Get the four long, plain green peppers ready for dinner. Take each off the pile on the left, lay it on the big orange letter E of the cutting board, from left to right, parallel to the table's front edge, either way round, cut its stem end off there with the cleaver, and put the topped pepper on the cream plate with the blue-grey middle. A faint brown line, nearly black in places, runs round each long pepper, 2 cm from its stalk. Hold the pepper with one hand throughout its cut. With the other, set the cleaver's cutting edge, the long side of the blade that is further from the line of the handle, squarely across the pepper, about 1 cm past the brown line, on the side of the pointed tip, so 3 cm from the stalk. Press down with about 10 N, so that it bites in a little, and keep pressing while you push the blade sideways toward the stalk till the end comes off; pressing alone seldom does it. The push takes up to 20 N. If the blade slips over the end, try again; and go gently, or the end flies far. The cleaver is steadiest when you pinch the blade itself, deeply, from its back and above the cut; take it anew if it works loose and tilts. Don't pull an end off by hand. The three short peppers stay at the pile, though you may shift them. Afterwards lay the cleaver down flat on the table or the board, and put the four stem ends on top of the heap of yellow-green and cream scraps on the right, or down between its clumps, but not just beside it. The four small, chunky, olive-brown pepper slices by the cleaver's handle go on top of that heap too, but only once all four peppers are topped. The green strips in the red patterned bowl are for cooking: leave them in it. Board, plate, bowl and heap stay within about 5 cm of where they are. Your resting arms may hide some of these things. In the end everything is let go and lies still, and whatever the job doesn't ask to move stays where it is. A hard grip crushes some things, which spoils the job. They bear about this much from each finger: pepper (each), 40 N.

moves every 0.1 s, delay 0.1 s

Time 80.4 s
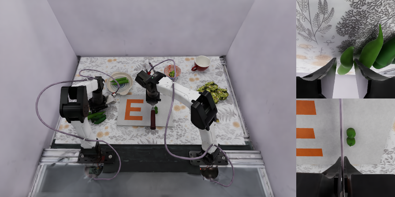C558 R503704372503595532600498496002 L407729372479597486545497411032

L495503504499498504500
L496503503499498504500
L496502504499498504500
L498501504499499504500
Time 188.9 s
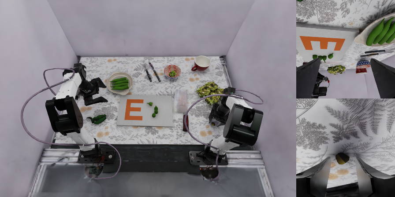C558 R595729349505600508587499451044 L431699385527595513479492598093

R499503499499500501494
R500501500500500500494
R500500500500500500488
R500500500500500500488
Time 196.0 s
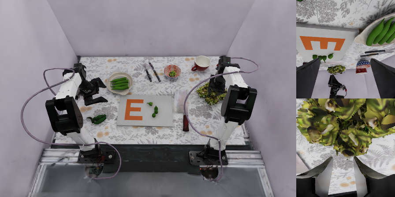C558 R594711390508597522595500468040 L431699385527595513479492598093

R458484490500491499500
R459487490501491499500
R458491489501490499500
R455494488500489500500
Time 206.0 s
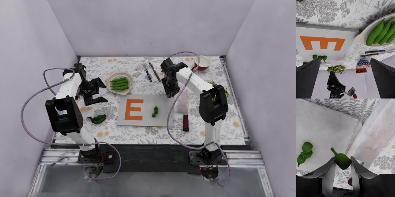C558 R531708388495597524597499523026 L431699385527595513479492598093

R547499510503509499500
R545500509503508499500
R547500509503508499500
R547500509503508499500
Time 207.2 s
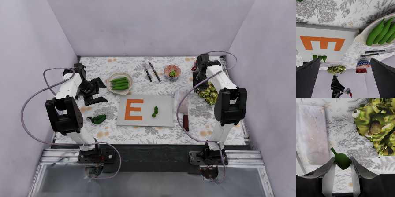C558 R573706394505596529600498490026 L431699385527595513479492598093

R544500510503507500500
R543500511503507500500
R544499514503507500500
R545499516503507499500
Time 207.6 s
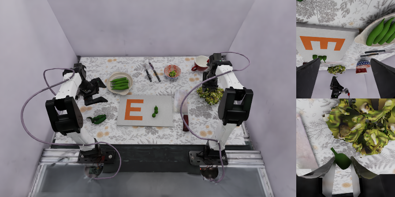C558 R587705394508595529598498480026 L431699385527595513479492598093

R543503516502507500500
R541509512501507500500
R537511510500506500500
R532511510500504500500
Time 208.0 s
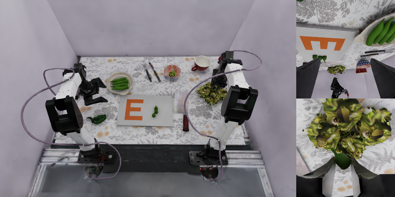C558 R600704397511594531595499470026 L431699385527595513479492598093

R525509511501503500500
R519512510
R515514508
R513515509
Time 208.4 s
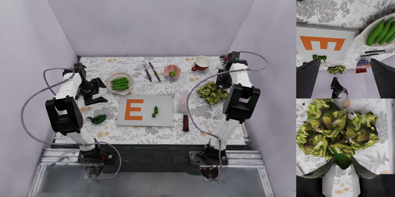C558 R606706398512595530594499466026 L431699385527595513479492598093

R510514508
R509515507
R509516506
R509518505
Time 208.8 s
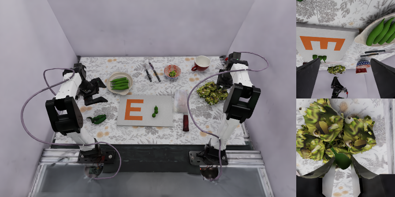C558 R608707399512594531594499466026 L431699385527595513479492598093

R510520504
R509520503
R507519501
R505518500
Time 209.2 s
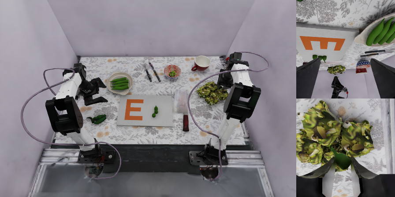C558 R610708400512594533594499466026 L431699385527595513479492598093

R504517499
R503517499
R503517498
R503515498
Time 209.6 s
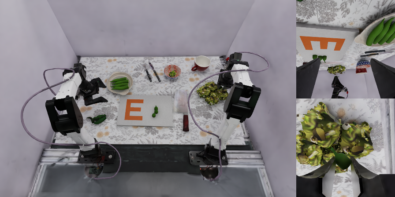C558 R610709400512594533594499466026 L431699385527595513479492598093

R502510498498499500514
R501503500500499500511
R500499501501499499509
R500498501
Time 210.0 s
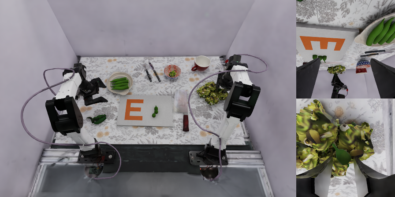C558 R611713400512594531594499467037 L431699385527595513479492598093

R500498500
R499497500
R499497499
R500497499
R500498499
R500497500
R500497500
R500497500
R500497500
R500497500
R499497500
R499497500
R499497500
R500497500
R500497500
hold
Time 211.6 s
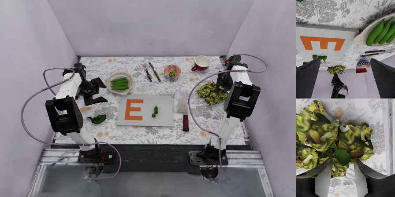C558 R611713400512594531595499468037 L431699385527595513479492598093

hold
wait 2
R491490497
R483479493
R471477488499501501507
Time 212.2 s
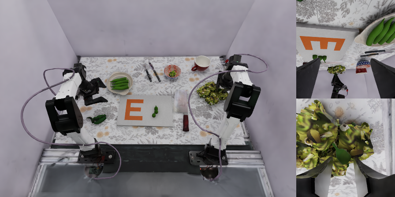C558 R611712399512594531595499468037 L431699385527595513479492598093

R460479486499500501507
R459487485498501500506
R458500481496502500500
R459507479495503500500
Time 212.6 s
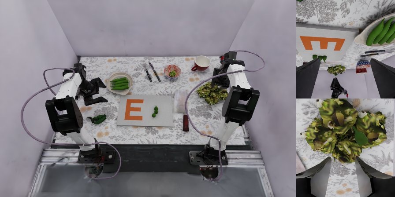C558 R599704397510593534595500470043 L431699385527595513479492598093

R459510479495503500500
R458507480496503500500
R458505482497504500500
R459505482497504499500
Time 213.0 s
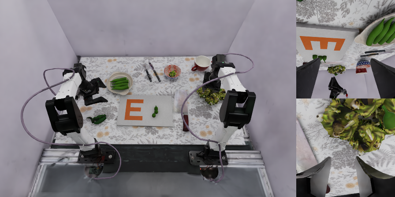C558 R585705392509595531596500472044 L431699385527595513479492598093

R459506481497504499500
R459507480496504499500
R460507480496504499500
R460507481496505499500
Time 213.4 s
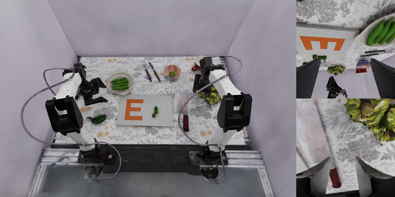C558 R571705387508595530596501473044 L431699385527595513479492598093

R460507480496505498500
R461507479496505498500
R461507479496505498500
R462507479496505498500
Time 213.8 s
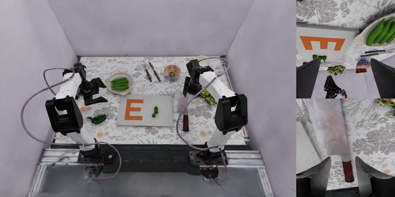C558 R556705383507596529596501473044 L431699385527595513479492598093

R462507480497505498500
R462507480497505497500
R462507481497505497500
R462507483497505497500
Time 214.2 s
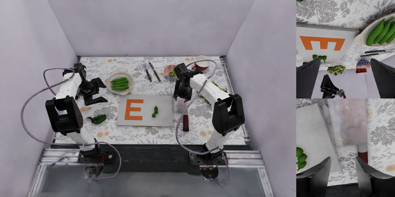C558 R542706377506596527596502474044 L431699385527595513479492598093

R461507485497505497500
R460508488497505497500
R459509488497505496500
R459511487497505496500
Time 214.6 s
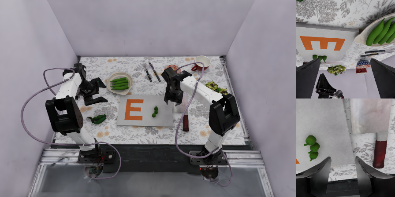C558 R529706372505596526597502474044 L431699385527595513479492598093

R460512487497504496500
R464513488497504496500
R475512492498504496500
R481515495498505495500
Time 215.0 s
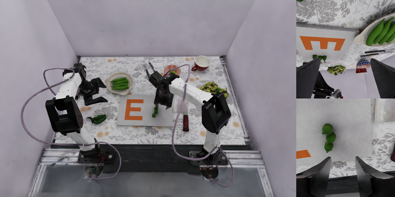C558 R515707367504597524597502474044 L431699385527595513479492598093

R486517496499504495500
R486518498499504495500
R489517498500503495500
R491516501500503496500
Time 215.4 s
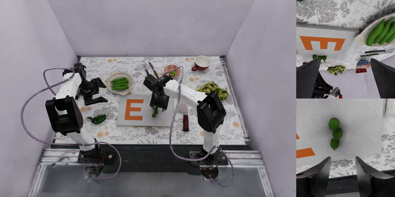C558 R511709365506597522596501472044 L431699385527595513479492598093

R492515503501502497500
R492516504501502497500
R491517503501501497500
R491519502501501496500
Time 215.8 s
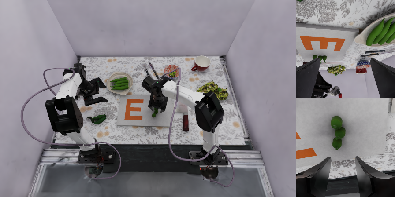C558 R509711364506597522596501471044 L431699385527595513479492598093

R492520502501501496500
R494518502501502496500
R497516503501502496500
R499515503500502496500
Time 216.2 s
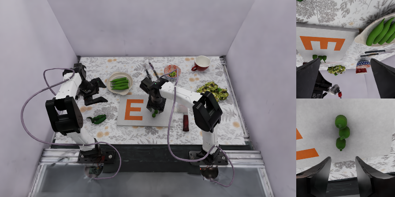C558 R506713364505597522596501472044 L431699385527595513479492598093

R500514503500501495500
R500514502500501495500
R501514502500501495500
R500512502500501496500
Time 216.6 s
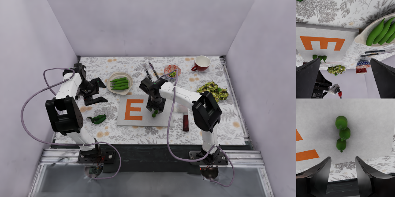C558 R506714364507597522596500471044 L431699385527595513479492598093

R499506502
R499500503
R499497502
R498497502
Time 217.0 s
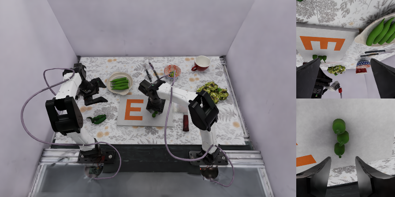C558 R507717364510597522595497470044 L431699385527595513479492598093

R498497501
R498498501
hold
hold
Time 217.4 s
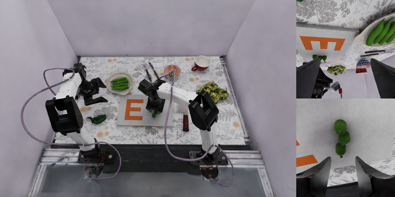C558 R506716365510597523595498470044 L431699385527595513479492598093

hold
R499507499
R497515500
R496523499
R497530498
R502529496
R504523495
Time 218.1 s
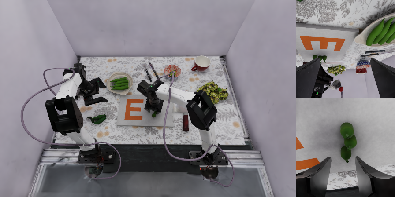C558 R504720366508597524596500471044 L431699385527595513479492598093

R505515496
R505511496
R506510495
R507510494498500497500
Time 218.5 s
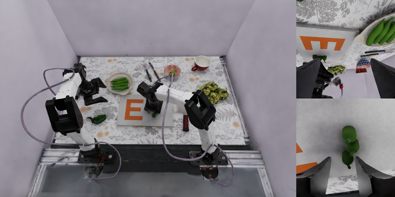C558 R503722367507597525596500471044 L431699385527595513479492598093

R508511493498500497494
R507509494498500497494
R505506496498500498488
R501502499499500500488
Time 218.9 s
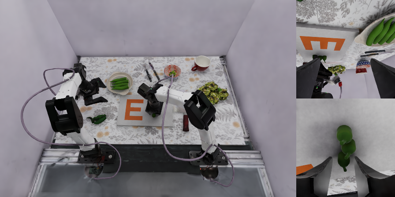C558 R505724365509597523596498471037 L431699385527595513479492598093

R501500500500500500488
R501500500500500500488
R501500500500500500488
R500499500500500500488
